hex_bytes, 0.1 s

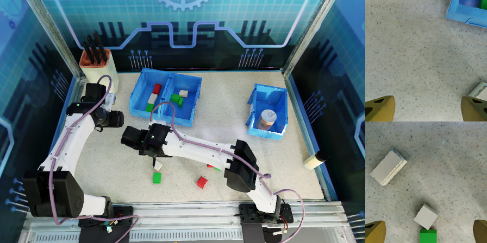R -94 773 342, -6 91 40, 100 6 0, 74. L -280 749 449, -1 91 42, 100 0 1, 53. Camera 918, 0 86 51, 100 -1 0

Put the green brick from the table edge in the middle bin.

74D7CC80D7F07C67EB3D6800800800800800800705
